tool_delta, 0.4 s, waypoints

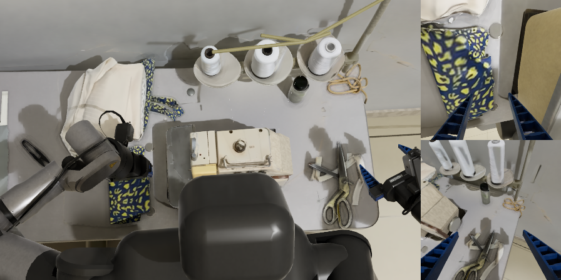R 397 1176 264, -37 58 73, 89 0 46, 101. L -188 1356 256, 21 98 0, 97 -21 9, 55. Camera 1421, 0 97 25, 100 0 0

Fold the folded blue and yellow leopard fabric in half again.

L504479417500502500546
